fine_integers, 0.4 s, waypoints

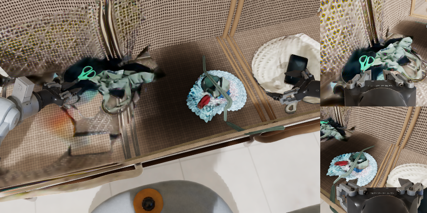R 435 -492 131, 61 38 -69, 52 -85 0, 100. L 622 149 71, 47 -61 -63, -79 -61 0, 30. Camera 79 -11 994, 39 -10 -91, -25 -97 0
43461,-49183,13072,-26099,-7338,-11087,10048,62177,14930,7113,22824,-11179,10796,3016

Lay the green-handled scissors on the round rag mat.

43474,-49191,13090,-26117,-7326,-11076,10160,64088,20013,7200,23095,-11016,10764,3028
